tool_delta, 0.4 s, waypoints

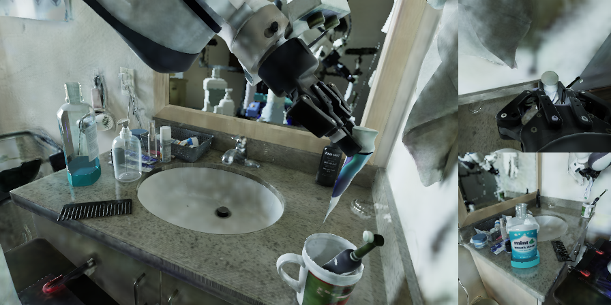R 181 113 342, 67 60 -44, -58 6 -81, 33. Camera 397, 3 39 92, 100 -9 0

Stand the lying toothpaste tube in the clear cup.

R508515507505503488467
